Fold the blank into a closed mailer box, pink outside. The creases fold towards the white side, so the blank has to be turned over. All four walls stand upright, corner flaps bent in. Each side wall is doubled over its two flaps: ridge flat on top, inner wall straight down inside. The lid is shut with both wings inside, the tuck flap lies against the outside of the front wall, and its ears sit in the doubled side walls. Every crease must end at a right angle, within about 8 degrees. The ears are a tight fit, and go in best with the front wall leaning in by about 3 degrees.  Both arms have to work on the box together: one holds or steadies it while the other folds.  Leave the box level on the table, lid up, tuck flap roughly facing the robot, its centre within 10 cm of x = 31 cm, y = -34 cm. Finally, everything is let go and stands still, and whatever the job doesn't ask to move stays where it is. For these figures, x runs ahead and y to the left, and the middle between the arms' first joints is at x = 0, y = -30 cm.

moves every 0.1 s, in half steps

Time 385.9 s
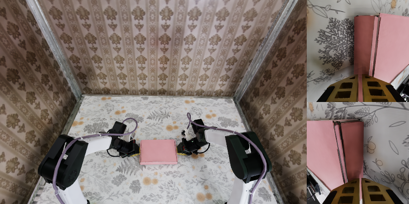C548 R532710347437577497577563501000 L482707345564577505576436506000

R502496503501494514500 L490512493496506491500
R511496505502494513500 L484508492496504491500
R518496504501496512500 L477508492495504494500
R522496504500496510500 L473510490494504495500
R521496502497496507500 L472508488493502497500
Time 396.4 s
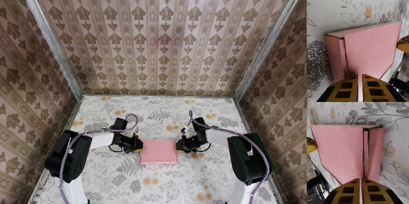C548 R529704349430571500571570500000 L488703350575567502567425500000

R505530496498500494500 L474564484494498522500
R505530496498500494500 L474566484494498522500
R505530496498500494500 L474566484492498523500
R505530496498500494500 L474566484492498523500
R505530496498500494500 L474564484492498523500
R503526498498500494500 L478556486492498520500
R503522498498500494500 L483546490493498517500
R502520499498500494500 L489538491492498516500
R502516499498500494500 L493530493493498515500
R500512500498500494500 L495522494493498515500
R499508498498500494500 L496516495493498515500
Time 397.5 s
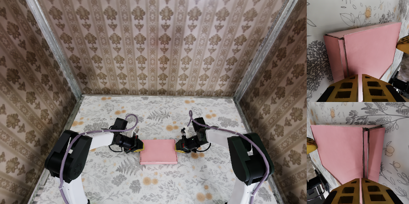C548 R529704349430571500571570500000 L488703350575566502566425500000

R497502500498500494500 L499508496493498515500
R496498501498500494500 L500502497493498515500
R497494500498500494500 L500496497493498515500
R497488500500500493500 L498490497494498512500
R500484500500500493500 L495486496494498512500
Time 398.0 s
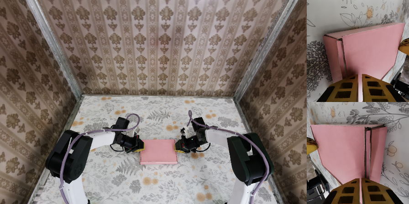C548 R528704349430571500571570499000 L489703350572570502570428501000

R500478500500500493500 L494480499495498511500
R504474502 L489476495497498510500
R507472503 L485474493496498508500
R507472503 L486474495497500507500
R508470501 L483470493497500507500
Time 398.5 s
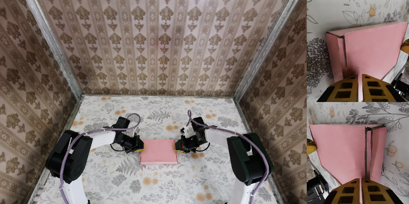C548 R528704349431573499573569499000 L488703349570572501572430503000

R511466502 L480468492500500507500
R510466503 L480468492500500507500
R510466503 L485468496
R507466503 L489468498
R505466504 L491468501
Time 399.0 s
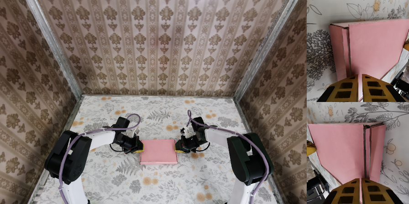C548 R528704348432573499573568498000 L487703348568573499573432504000

R505466504 L491468501
R506466505 L491468504
R504468505 L495468506507500500500
R502470506507498503500 L498472511508500497500
R501480504505498504500 L502478513508500497500
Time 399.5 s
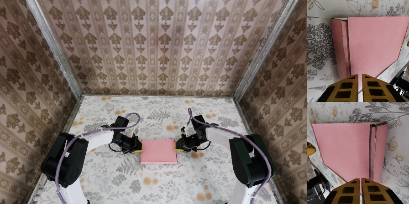C548 R529701348433574499574567499000 L486700347566575499575434504000

R502492503 L503488510
L502496506
hold
hold
hold
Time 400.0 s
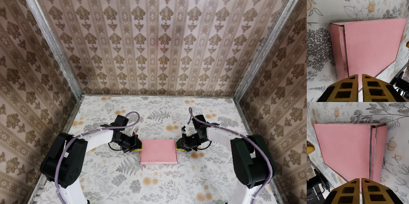C548 R529700348432574499574568500000 L486699348567574500574433503000

hold
R496500501
hold
hold
hold
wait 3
